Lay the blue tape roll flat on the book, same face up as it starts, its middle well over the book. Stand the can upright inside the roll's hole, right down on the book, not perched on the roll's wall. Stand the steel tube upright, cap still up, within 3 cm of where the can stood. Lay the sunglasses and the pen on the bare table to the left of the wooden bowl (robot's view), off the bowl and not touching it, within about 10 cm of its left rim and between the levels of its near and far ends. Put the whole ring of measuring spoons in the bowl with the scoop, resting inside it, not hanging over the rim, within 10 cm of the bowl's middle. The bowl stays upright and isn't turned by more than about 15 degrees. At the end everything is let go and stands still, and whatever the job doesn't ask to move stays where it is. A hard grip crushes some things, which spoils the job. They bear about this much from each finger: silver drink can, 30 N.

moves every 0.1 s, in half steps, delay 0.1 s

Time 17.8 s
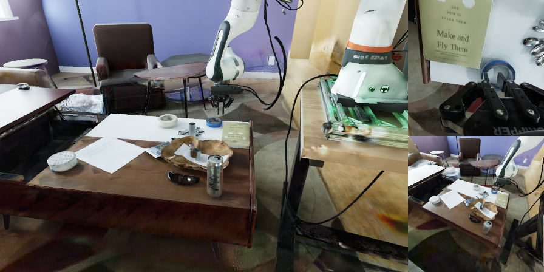C529 R523635559500600508400500500024e560480495

R503540537
R497532518
R495522510
R497516508
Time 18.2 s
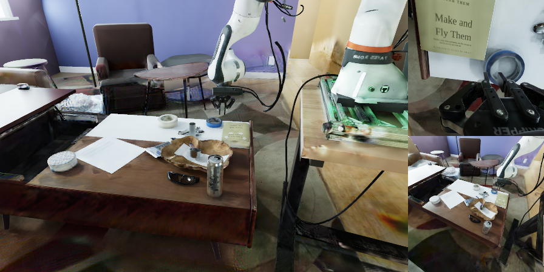C529 R524639564499600508400499502024e562485498

R498512507
R500510506
R501510507
R501508504
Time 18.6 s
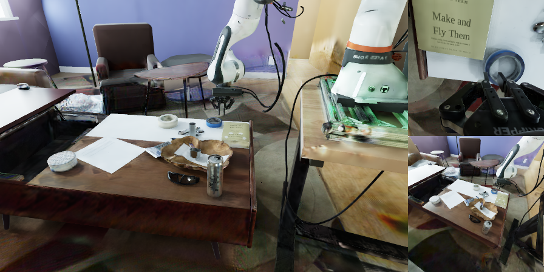C529 R524639565499600508400499502024e562487498

R500506503
hold
hold
hold
